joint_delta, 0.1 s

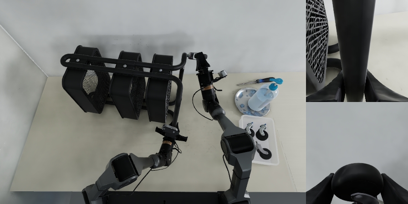R joints 10 119 -82 -3 -65 81, 577 -176 365, 84 23 50, 53 -12 -84, 59. L joints -64 123 -61 -60 -50 31, 357 -70 82, 88 -29 -36, -33 -94 -3, 22. Camera 12 4 1034, 45 4 -89, 1 -100 -4

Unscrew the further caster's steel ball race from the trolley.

R515435504520670534489 L500500500500500500478
